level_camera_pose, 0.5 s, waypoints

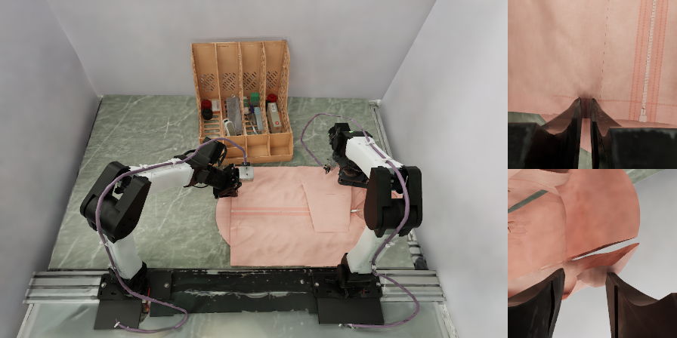R 412 839 465, 61 79 1, 36 -29 89, 40. L -30 909 457, 72 69 5, 8 -1 -100, 7. Camera 947, 3 86 52, 100 -3 0
R603710366561579501536471589040 L493727364572569505508499400007

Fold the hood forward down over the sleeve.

R595711363576565497534465588034 L493727364572569505508499400000
